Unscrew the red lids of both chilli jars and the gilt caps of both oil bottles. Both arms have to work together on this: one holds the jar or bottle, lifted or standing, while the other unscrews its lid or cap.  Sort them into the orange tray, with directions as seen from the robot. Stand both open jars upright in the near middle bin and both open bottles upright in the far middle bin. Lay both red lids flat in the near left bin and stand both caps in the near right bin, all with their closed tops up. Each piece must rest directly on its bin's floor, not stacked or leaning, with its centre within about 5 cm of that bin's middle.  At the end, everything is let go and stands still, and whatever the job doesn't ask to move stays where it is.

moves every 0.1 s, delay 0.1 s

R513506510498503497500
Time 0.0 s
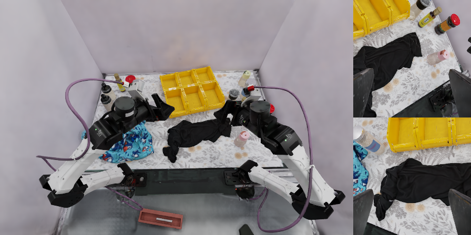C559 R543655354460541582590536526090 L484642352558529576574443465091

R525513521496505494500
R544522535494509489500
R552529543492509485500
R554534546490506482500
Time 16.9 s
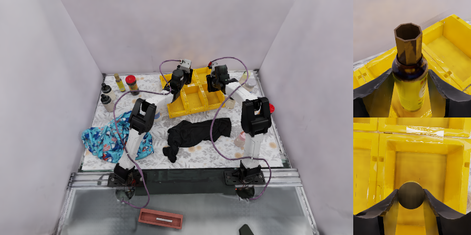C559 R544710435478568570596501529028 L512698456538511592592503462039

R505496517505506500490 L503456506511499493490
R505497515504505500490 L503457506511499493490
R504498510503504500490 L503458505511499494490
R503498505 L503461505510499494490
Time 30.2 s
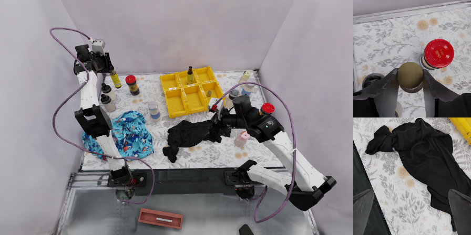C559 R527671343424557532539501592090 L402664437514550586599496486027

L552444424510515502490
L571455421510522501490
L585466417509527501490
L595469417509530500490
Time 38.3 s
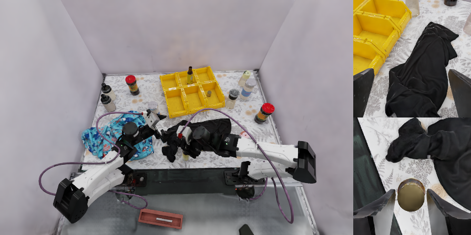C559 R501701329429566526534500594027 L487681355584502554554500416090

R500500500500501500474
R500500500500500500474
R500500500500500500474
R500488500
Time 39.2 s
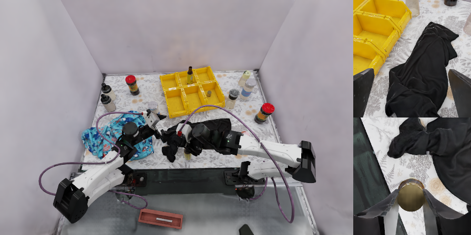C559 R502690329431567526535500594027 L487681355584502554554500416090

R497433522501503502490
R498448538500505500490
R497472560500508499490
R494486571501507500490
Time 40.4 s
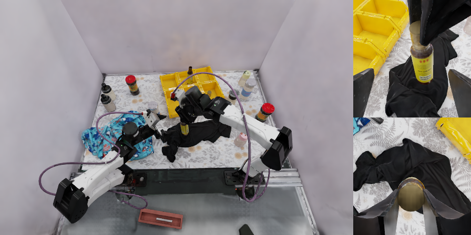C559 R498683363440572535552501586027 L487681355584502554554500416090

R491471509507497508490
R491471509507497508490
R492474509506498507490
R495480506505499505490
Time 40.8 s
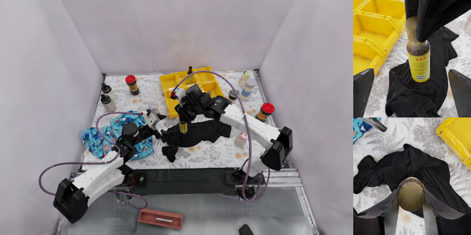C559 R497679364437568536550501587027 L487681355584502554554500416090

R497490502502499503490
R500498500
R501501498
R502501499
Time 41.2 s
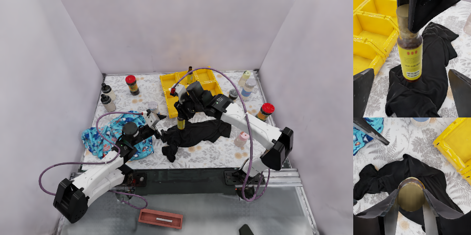C559 R495676365434566537549500587027 L487681355584502554554500416090

R502501499
R502501499
R501501499
R502501499
R501501499
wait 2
L506504505
L513508510500500499500
L520510515500500499492
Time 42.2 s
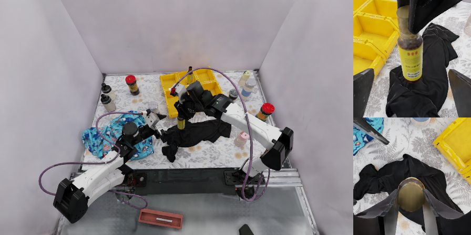C559 R495676365434566537549500587027 L488681356584501554554501416090

L525514519500499499492
L524506519501499498490
L524496519503498496495
L519484517505498494492
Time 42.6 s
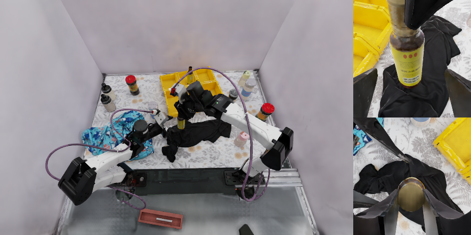C559 R495676365434566537549500587027 L496691361585508553553498415079

L517479515506498494495
L510483510504498495500
L505487506503499496500
L502490504502499497494
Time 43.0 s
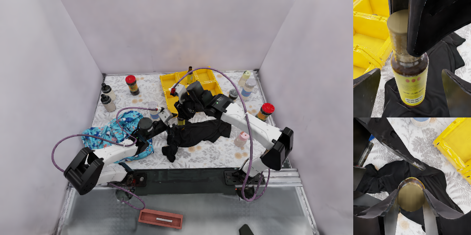C559 R496676365434566537549500587027 L500688364584503554554500416074

L501492503501500498494
L502494502500500498485
L502495502500500499489
L501496501500500499460
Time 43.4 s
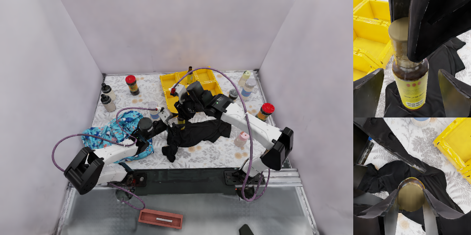C559 R496676365434566537549500587027 L500687364584501554554500416058

L501497501499500499460
L500499500499500499460
L500500500499500500462
L500500500499500500462
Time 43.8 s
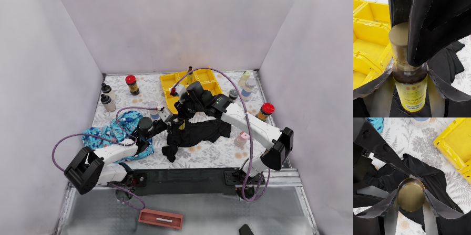C559 R496676365434566537549500587027 L501686364584501554554500416038

L500500500499500500462
R500501499500495500490 L500500500500505500490
R500501499500489500490 L500500500500510500490
R499501497500478500490 L500500499500520500490
R498502495500468500490 L500500497500529500490
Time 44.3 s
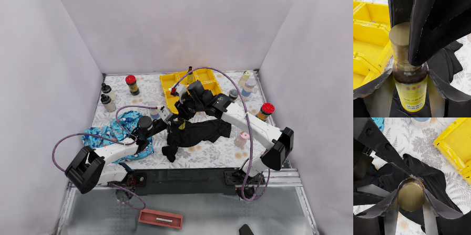C559 R496676365432565534545501589027 L501686365588501548548499412038

R497503493499459499490 L500501495500536500490
R496504491498454498490 L499502492500539500490
R496506487497452498490 L498503489500540500490
R497507482497452499490 L498504484500541500490
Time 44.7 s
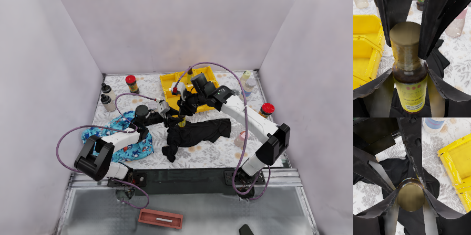C559 R496675368425565511513498599027 L501685367598500518518499402039

R498507480496459499490 L498503482499535500490
R498507479495466500490 L497503481499529501490
R497505481494476500490 L496503482499520501490
R497505484494484500490 L497501485499513501490
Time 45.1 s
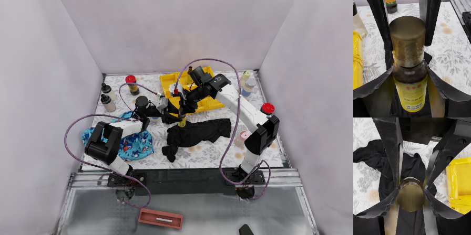C559 R497674365426566488482498598027 L501685366600499491491500400039

R497500489494490500490 L497503490499507501490
R497496492494494500490 L497505493499504500490
R497492495494495499490 L498506495
R497491495493496498490 L498508496
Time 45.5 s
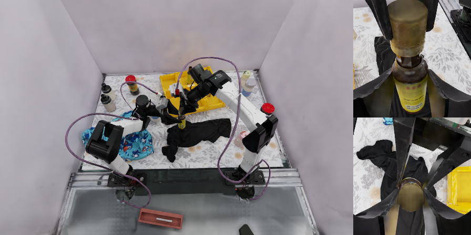C559 R497669364425565485476495597027 L501686364599499486486498401039

R497492495492497498490 L497508495
R498494493490497497490 L497509495
R500500491489497496490 L497509494
R500504491489497495490 L497510495
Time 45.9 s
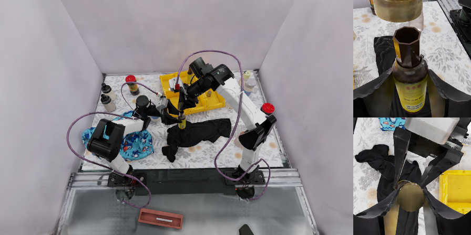C559 R495660365424564486476492597027 L501686364599498486486499401039

R501512491488497495490 L497510494
R501516491489498495490 L497509494
R500517492489498495490 L497509494
R499517494490498496490 L497509494
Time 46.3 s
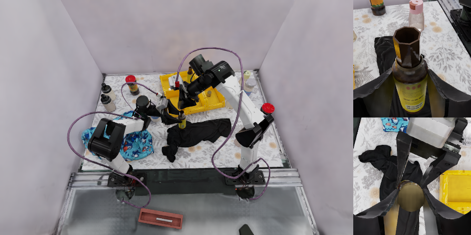C559 R496659364425564485475493597027 L501687365599498485485500401039

R499517494490498496490 L496509494
R499516495491498496490 L497508494
R499514496492498497490 L497505496
R499509496495498498490 L498502499
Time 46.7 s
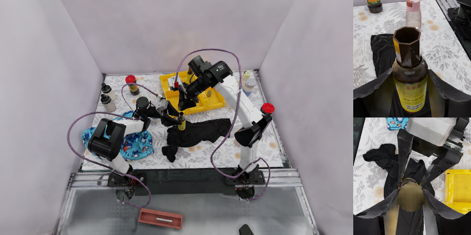C559 R496663363427566481475500597027 L501689363599499484484498401039

R500502496
R500497497
R500496499
R500496500
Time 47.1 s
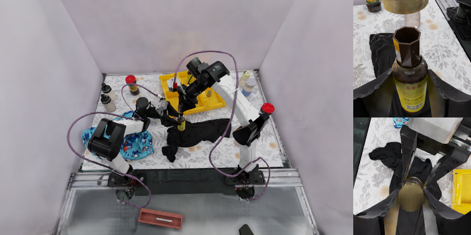C559 R496664363428566478473503596027 L500689363599499484484498401039

R500497500
hold
hold
hold
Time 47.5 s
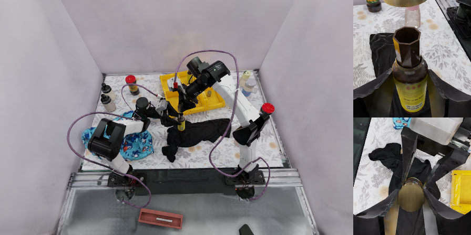C559 R496663363428565478473502596027 L500689363599499485485498401039

R514501508500508500490
R529500516500515500490
R550503529500527500490
R564499540503536501490
R563506549504542501490 L502491514500492500490
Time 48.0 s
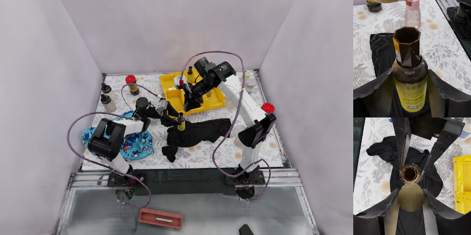C559 R508666368425566489491506599027 L500689363599499485485498401039

R555514555505545500490 L504483527501483500490
R546525560504546499490 L506471548501471500490
R542532565503548499490 L508458566502461500490
R543532568504550499490 L509453580504454500490
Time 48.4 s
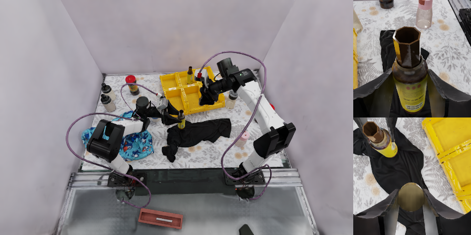C559 R523673381428567520531506595027 L501687371600500503503497400039

R545529569506551499490 L510456585503451500490
R547525569507552499490 L509469588502450500490
R548522569508552500490 L507477591501449500490
R550523569508553500490 L505485597502448500490
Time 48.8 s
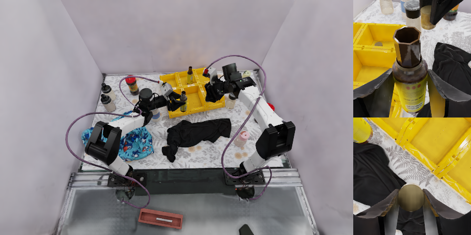C559 R535684398445569548569504573027 L505677394590500544544500410039

R551529570507553500490 L503489599502447500490
R544540568505547499490 L500488598503447499490
R538550565504541499490 L498481596505447498490
R526551555504529499490 L497480589507453497490
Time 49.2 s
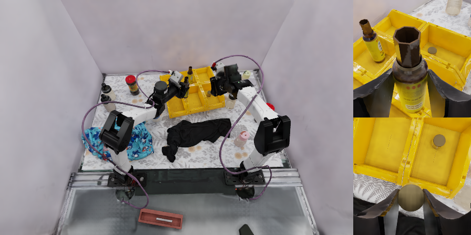C559 R545694415470568567592502540027 L508682423560506580580502440039

R517546546505520499490 L496483582507459497490
R511533536506513500490 L496492566507472497490
R508523529506510500490 L496500554506481497490
R508513520506508500490 L497499537505490497490
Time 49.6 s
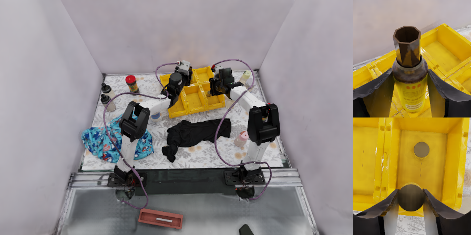C559 R546707425477568569595502530027 L510687445533504594594505467039

R509507514505508499490 L498493528505494497490
R510504510504507499490 L498480518506496496490
R510505508503507499490 L499474511507497496490
R510506506502507499490 L501474506506498496490
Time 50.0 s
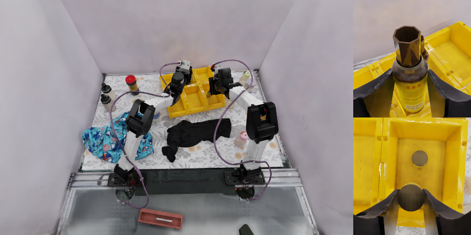C559 R546707427477566571596502529027 L508692451529506596596505471038

R510507506502507499490 L502473505506499496490
R509507505501506499490 L502473505506499496490
R507507503501504499490 L502473505506499496490
R504504502 L502475504506499496490
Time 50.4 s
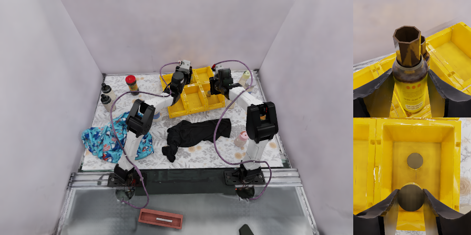C559 R548708429481565573597501524027 L509690452529504596596505471038

R502501500 L501481503505499497490
L501489501503499498490
L501494500
L501494500
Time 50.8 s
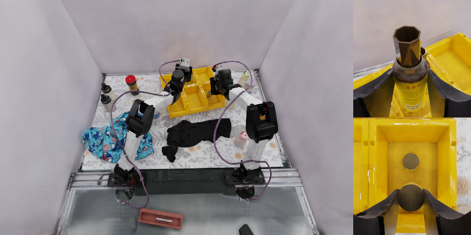C559 R548709429482565574597500523027 L509687452527501596596504473038

L502495500
L502496499
L502498499
L502499499
